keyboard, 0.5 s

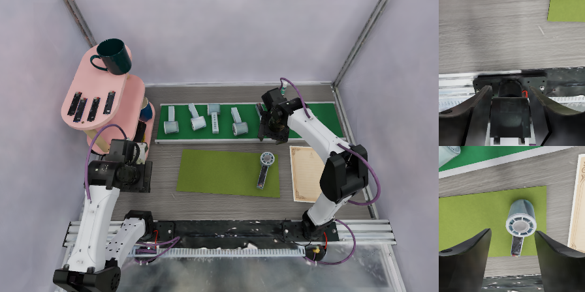R 184 818 493, 1 94 34, 98 6 -21, 55. L -282 780 283, 2 94 34, 100 0 -5, 46. Camera 966, -2 87 49, 100 2 0

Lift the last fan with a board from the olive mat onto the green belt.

R> a11 f42 s64 k2 l2
